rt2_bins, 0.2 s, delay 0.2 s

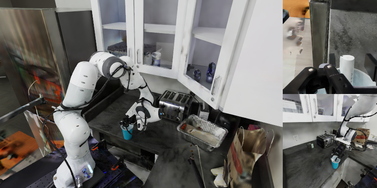R 405 104 151, -23 84 -50, 95 30 6, 46. Camera -224 -656 943, 65 58 -49, 67 -74 0

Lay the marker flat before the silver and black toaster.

0 128 127 129 128 128 127 151
